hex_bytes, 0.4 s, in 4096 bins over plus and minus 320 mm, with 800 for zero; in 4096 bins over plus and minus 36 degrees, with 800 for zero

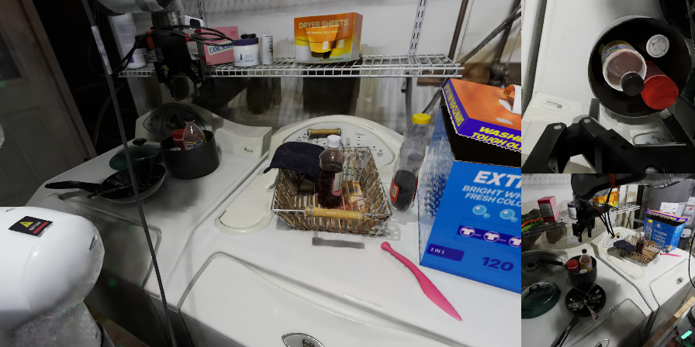R -244 192 820, 0 100 2, -99 0 14, 70. Camera 452, -4 51 86, 100 7 0

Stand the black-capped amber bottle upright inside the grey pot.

8008007DA80C7FC803000
